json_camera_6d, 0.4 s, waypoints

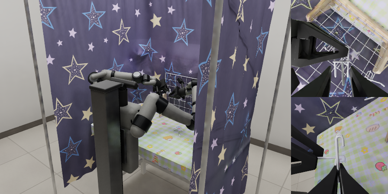R 175 -11 1758, -77 22 60, 64 30 71, 3. L 149 -41 1746, 68 46 58, -74 41 54, 27. Base. Camera 857, 0 -94 -34
{"right": {"position": [0.175, -0.011, 1.758], "rotation": [0.028, -0.928, 0.371, 0.640, 0.302, 0.707], "gripper": 0.003}, "left": {"position": [0.149, -0.041, 1.746], "rotation": [-0.007, 0.786, -0.618, -0.736, 0.414, 0.536], "gripper": 0.027}, "base": [0.000, 0.000, 0.000]}

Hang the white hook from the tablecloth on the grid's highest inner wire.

{"right": {"position": [0.176, -0.011, 1.758], "rotation": [0.029, -0.928, 0.371, 0.642, 0.302, 0.705], "gripper": 0.000}, "left": {"position": [0.149, -0.041, 1.748], "rotation": [-0.003, 0.786, -0.619, -0.738, 0.416, 0.531], "gripper": 0.000}, "base": [0.000, 0.000, -0.001]}
